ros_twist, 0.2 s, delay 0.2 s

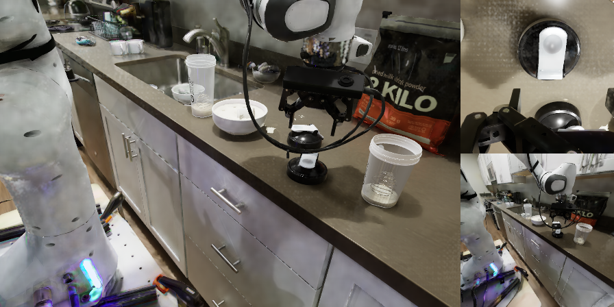R 504 -122 111, 14 10 -99, -53 85 1, 88. Camera -30 -484 416, 55 66 -51, 78 -63 2

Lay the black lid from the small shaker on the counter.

twist: {linear: {x: -0.002, y: 0.001, z: -0.001}, angular: {x: 0.00, y: 0.00, z: 0.00}}
gripper: {position: 0.088}
